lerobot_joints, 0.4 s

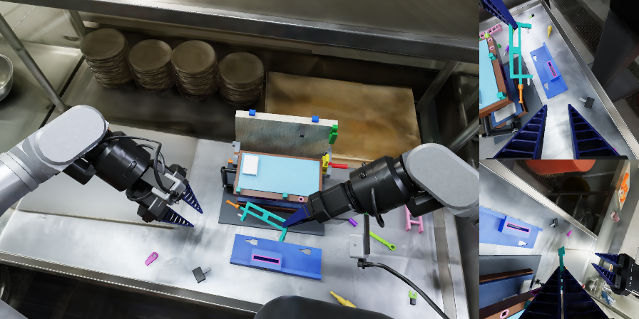R joints -88 -63 66 -91 41 -69 -77, 337 2 207, -33 67 -66, -36 55 75, 5. L joints -81 93 -70 -96 -32 -77 9, 321 191 199, -18 -71 -68, -92 37 -15, 31. Camera 95 54 851, 50 10 -86, 19 -98 0
{"right_j1.pos": -88.2, "right_j2.pos": -62.5, "right_j3.pos": 65.8, "right_j4.pos": -91.3, "right_j5.pos": 40.6, "right_j6.pos": -69.4, "right_j7.pos": -76.9, "right_grip.pos": 4, "left_j1.pos": -80.6, "left_j2.pos": 93.5, "left_j3.pos": -70.5, "left_j4.pos": -96.3, "left_j5.pos": -31.9, "left_j6.pos": -76.9, "left_j7.pos": 8.8, "left_grip.pos": 30}

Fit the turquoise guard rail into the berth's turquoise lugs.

{"right_j1.pos": -86.5, "right_j2.pos": -63.5, "right_j3.pos": 51.5, "right_j4.pos": -93.1, "right_j5.pos": 52.3, "right_j6.pos": -72.6, "right_j7.pos": -97.9, "right_grip.pos": 0, "left_j1.pos": -80.6, "left_j2.pos": 93.5, "left_j3.pos": -70.5, "left_j4.pos": -96.3, "left_j5.pos": -31.9, "left_j6.pos": -76.9, "left_j7.pos": 8.8, "left_grip.pos": 31}
